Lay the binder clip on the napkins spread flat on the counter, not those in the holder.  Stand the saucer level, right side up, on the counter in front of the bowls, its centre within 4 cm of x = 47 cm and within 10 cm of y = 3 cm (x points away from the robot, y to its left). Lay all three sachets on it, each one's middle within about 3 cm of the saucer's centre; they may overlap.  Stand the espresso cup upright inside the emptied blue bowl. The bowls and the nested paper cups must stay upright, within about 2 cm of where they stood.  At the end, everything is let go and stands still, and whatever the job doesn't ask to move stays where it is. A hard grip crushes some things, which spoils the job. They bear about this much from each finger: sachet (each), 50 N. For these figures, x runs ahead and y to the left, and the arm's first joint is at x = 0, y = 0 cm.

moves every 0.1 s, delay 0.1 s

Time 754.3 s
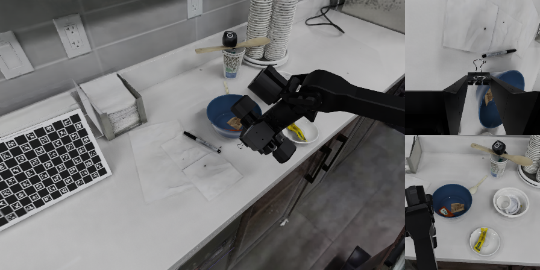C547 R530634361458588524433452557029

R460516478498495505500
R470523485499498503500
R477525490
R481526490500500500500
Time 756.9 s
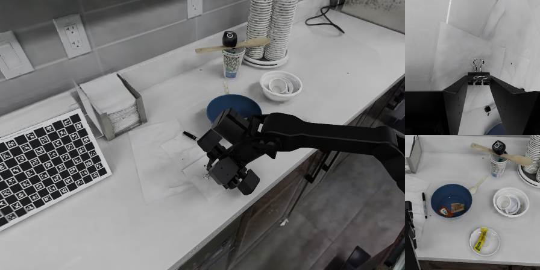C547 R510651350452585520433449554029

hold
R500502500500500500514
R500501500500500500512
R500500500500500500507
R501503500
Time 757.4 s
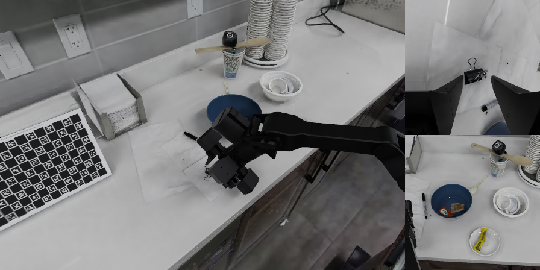C547 R509651350451585520433448554042

R500503500
R500502500
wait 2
R501502500
R504486499501500501500
R507471499501500502500
R507462499501500503500
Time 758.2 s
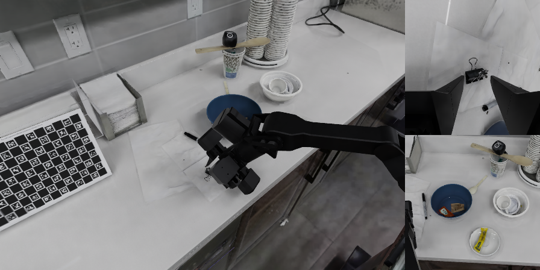C547 R510649350451585520433449554040

R506459499501500504500
R504476500
R502490500
R500497500
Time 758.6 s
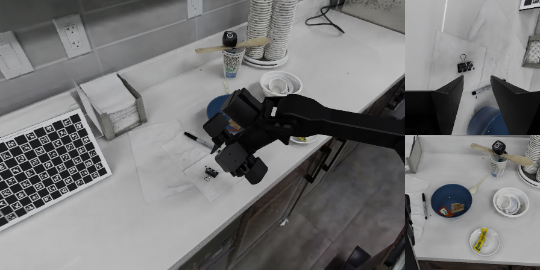C547 R512637350448583521435446554040

R499498500
R499497500
R500498500
hold
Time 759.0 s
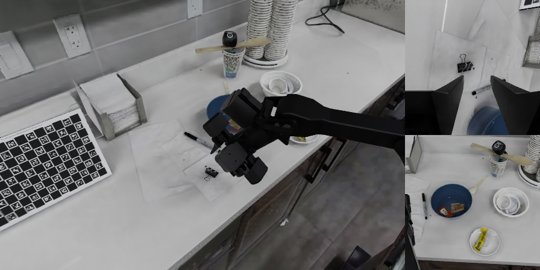C547 R512637350449583521435446554040

hold
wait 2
R506489512502500502482
R512479523503500504482
R520480537504502503495
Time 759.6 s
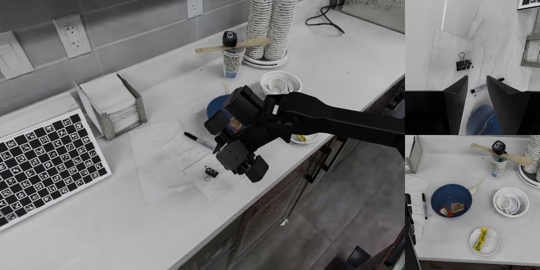C547 R513635353447582522436444553022

R525487544505504501505
R527497548505505498500
R527503548505505496500
R526505548505505496500
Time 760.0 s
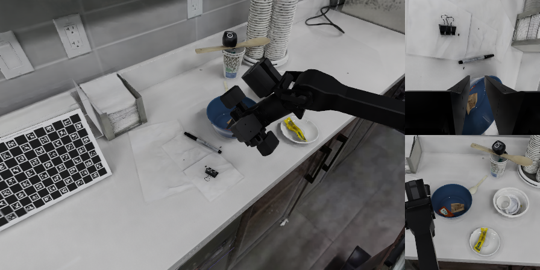C547 R523630371448580530439440553022

R526506548505505496500
R523505542504504496500
R521503537503504496500
R511502520502502498500
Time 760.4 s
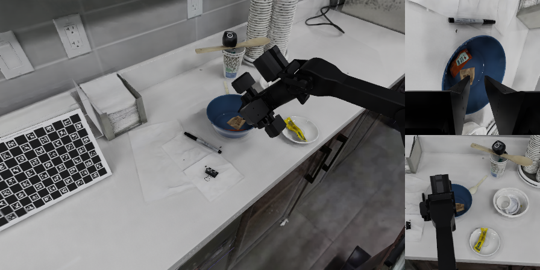C547 R533632389454580538440440553022

R503501507
R499502499
hold
hold
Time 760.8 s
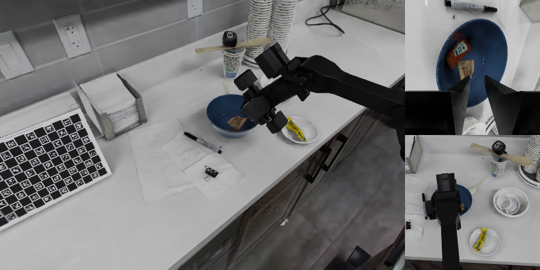C547 R534633392455580539439441553022

hold
hold
R502504497498501498500
R504509494496503496500
R505511492495503496500
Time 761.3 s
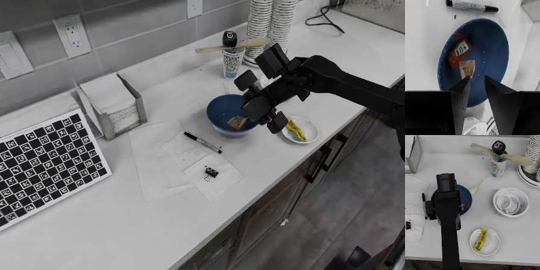C547 R535633392457582538439442554022

R504510492496503496500
R503507495498502497500
R501506499499501498500
R500509500498501498500
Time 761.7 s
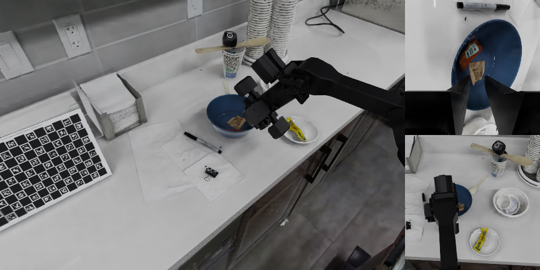C547 R536637389462585536438448558022

R500509500
R500508500498501499500
R500505500
R501504500499500499500
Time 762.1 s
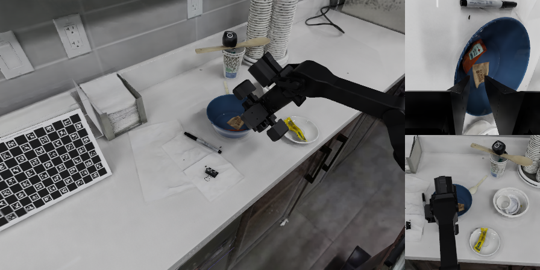C547 R536640389464587534437450560022

R501505498
R501506498499500498500
R501506498
R500503499
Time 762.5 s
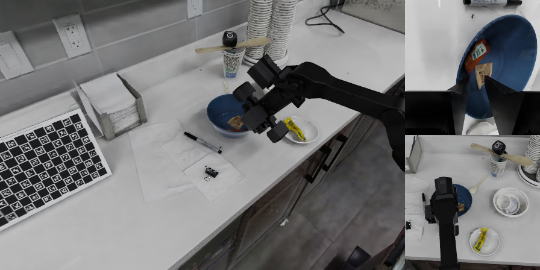C547 R537641388466588533437452561022

R501504499499500499500
R502503499
R501503499498500499500
R502505499
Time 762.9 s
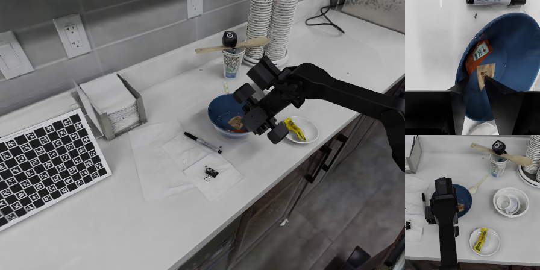C547 R537643388467588533436453561022

R501504498499499499500
R502505498499500498500
R501504498
R501504498498500499500
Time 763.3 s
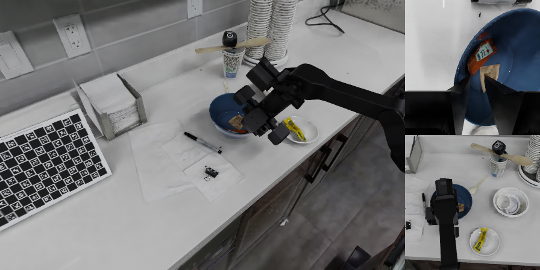C547 R538644387468590531435456562022

R501506498
R501505499499500499500
R501504499
hold
